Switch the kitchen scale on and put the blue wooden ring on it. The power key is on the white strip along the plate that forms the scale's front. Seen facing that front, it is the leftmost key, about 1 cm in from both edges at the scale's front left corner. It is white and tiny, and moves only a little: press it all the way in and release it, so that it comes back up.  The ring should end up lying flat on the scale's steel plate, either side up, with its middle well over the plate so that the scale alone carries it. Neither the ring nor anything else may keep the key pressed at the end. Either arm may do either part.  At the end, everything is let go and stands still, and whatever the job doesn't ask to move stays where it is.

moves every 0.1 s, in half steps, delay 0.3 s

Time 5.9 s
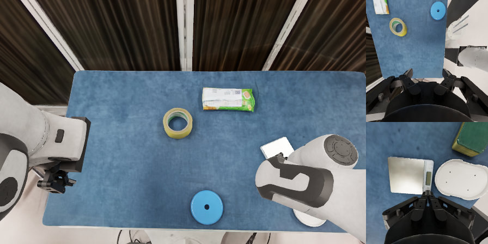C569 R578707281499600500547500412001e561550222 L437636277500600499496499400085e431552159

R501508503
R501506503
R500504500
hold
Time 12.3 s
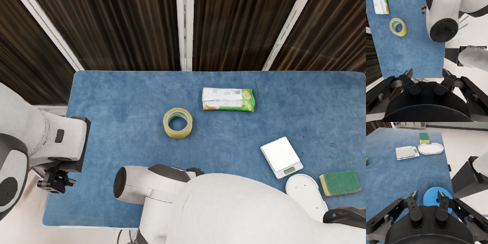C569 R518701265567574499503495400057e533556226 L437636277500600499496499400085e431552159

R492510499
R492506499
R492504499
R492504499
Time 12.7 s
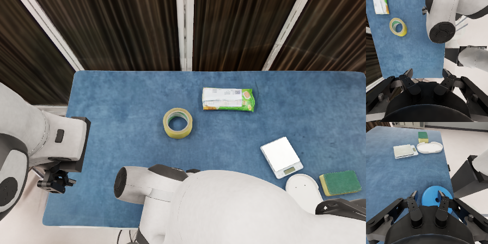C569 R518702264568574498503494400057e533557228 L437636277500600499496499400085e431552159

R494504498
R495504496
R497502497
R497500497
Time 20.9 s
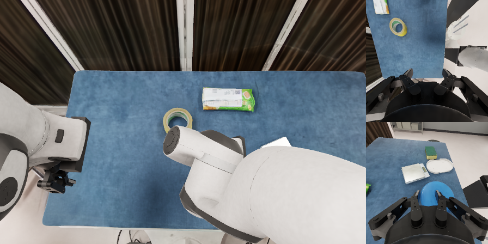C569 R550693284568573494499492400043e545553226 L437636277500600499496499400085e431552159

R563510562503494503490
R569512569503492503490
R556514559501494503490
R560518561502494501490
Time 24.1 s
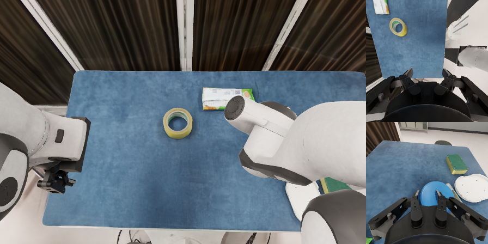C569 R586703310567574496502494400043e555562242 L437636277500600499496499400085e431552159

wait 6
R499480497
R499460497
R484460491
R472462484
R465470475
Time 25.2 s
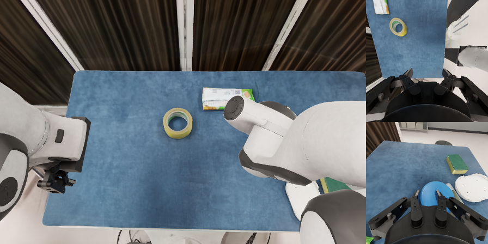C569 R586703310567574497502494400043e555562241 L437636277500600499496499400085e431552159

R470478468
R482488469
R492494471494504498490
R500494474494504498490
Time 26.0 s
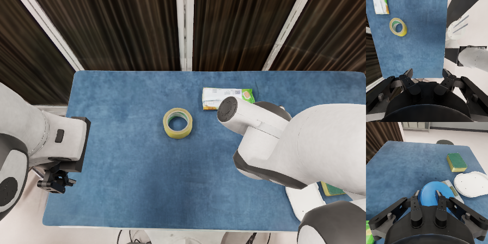C569 R581701310567574499504496400043e553560240 L437636277500600499496499400085e431552159

R501510487
R500506489
R499502491
R499500493
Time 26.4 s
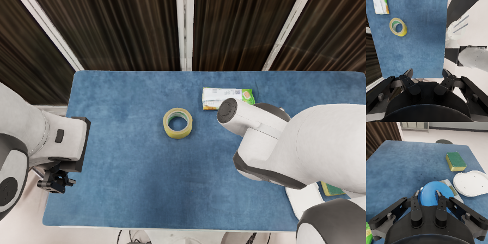C569 R581703309567574498503495400043e553561240 L437636277500600499496499400085e431552159

R499500493
R499500493
R499500493
R500500494
R500500494
R502500494
R503500497
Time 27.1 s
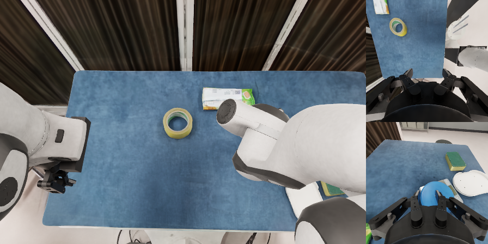C569 R581703308567574498503495400043e553561241 L437636277500600499496499400085e431552159

R503500497
hold
hold
hold
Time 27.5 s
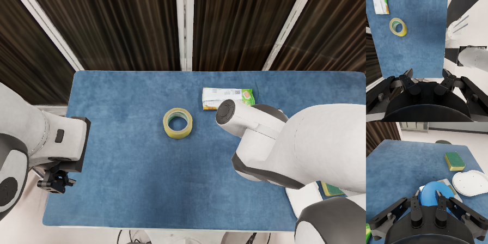C569 R581703308568574497502494400043e553561241 L437636277500600499496499400085e431552159

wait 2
R500500500499500502514
R499498502499500502512
R499498502500500500512
R499496504500498500506
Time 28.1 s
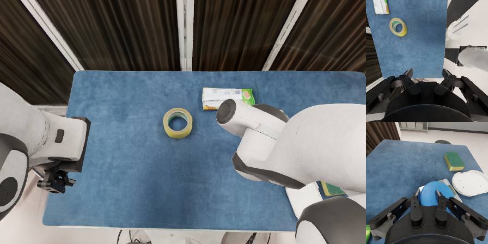C569 R581703308567574497502494400043e553561241 L437636277500600499496499400085e431552159

R498490506
R499484504
R494462504
R490440504
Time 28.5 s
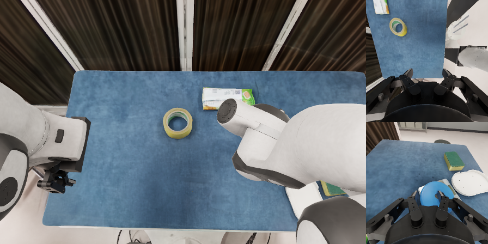C569 R581703308567574496501494400055e553561240 L437636277500600499496499400085e431552159

R473402502
R459372501
R465392497
R477424493
R492460488
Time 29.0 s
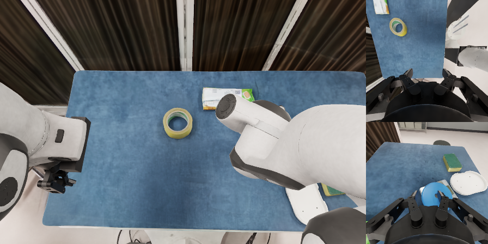C569 R578695309567574496500494400055e553558236 L437636277500600499496499400085e431552159

R500486485
R502496490
R499498497
R499496504
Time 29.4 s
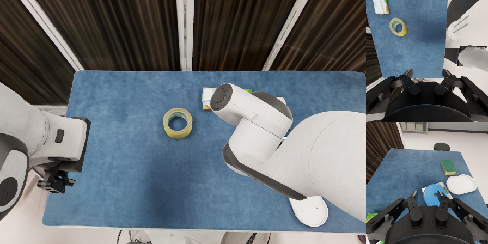C569 R576686308567574497501495400055e553554230 L437636277500600499496499400085e431552159

R500494506
R502494505
R502496505
R503498503
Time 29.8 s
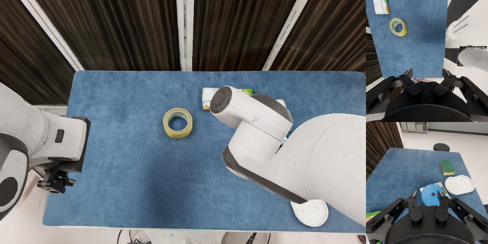C569 R575686307567574497502494400055e553553229 L437636277500600499496499400085e431552159

hold
hold
hold
hold
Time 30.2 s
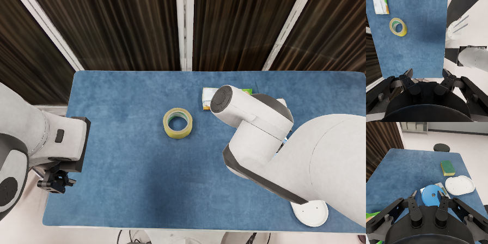C569 R576685308567574497502494400055e553553229 L437636277500600499496499400085e431552159

hold
hold
hold
hold
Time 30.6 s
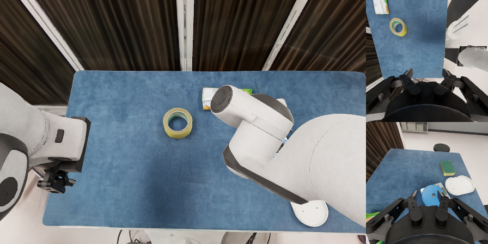C569 R576685308567574497502494400055e553553229 L437636277500600499496499400085e431552159

hold
hold
hold
hold
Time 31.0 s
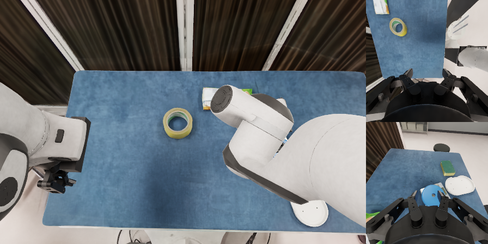C569 R576685308567574497502494400055e553553229 L437636277500600499496499400085e431552159

hold
hold
hold
hold
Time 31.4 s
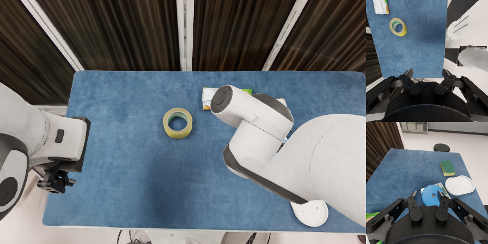C569 R576685308567574497502494400055e553553229 L437636277500600499496499400085e431552159

done
